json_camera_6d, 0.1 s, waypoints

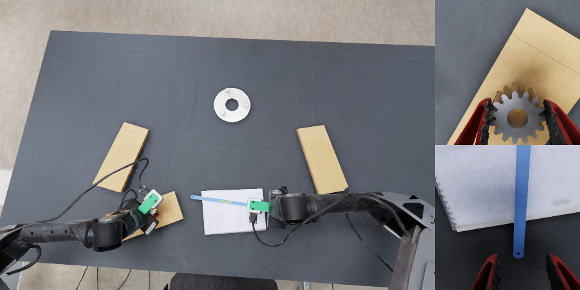R 177 203 787, -3 23 97, 13 -96 23, 39. L -216 211 791, 18 2 98, 76 64 -15, 42. Camera 872, -1 -24 -97
{"right": {"position": [0.177, 0.203, 0.787], "rotation": [-0.991, -0.134, -0.004, 0.129, -0.964, 0.232], "gripper": 0.039}, "left": {"position": [-0.216, 0.211, 0.791], "rotation": [0.630, -0.771, -0.093, 0.756, 0.637, -0.152], "gripper": 0.042}}

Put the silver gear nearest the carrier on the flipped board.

{"right": {"position": [0.176, 0.203, 0.787], "rotation": [-0.990, -0.138, 0.001, 0.134, -0.962, 0.237], "gripper": 0.040}, "left": {"position": [-0.218, 0.222, 0.796], "rotation": [0.625, -0.777, -0.080, 0.763, 0.629, -0.148], "gripper": 0.000}}
